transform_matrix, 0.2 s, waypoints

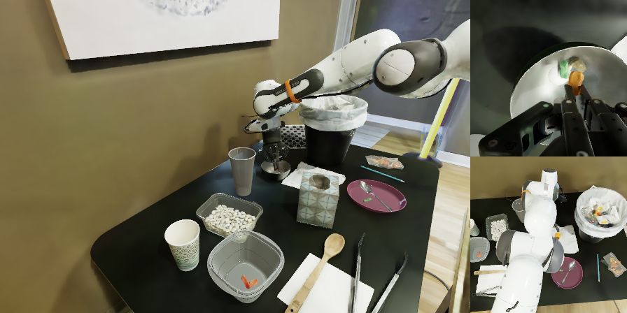R 699 -118 53, -25 5 -97, -79 -59 17, 10. Camera 214 600 562, 63 -62 -47, -72 -70 -4
matrix: 0.559 -0.790 -0.253 0.699 -0.807 -0.588 0.055 -0.118 -0.192 0.174 -0.966 0.053; gripper: 0.010

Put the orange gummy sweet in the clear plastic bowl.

matrix: 0.564 -0.804 -0.189 0.691 -0.813 -0.581 0.045 -0.117 -0.146 0.128 -0.981 0.091; gripper: 0.000
